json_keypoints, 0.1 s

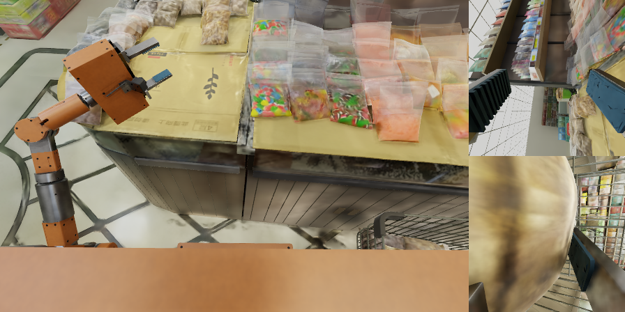R 24 -799 -138, 3 -86 -50, -14 -50 85, 35. L 512 174 263, 62 -78 10, 6 -8 -99, 73. Base. Camera 63 0 575, 53 0 -85, 1 -100 0
{"right": {"points": [19.3, -695.2, -77.4, 27.5, -784.9, -161.4, 19.5, -812.6, -114.6]}, "left": {"points": [437.7, 267.9, 250.5, 514.9, 170.6, 216.9, 509.0, 178.2, 309.1]}, "base": [0.0, 0.0, 0.000]}

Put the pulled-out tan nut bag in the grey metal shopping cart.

{"right": {"points": [10.4, -696.8, -116.2, 11.7, -782.0, -201.3, 7.0, -794.5, -186.5]}, "left": {"points": [437.7, 268.0, 250.5, 515.0, 170.8, 217.7, 509.0, 178.4, 308.7]}}
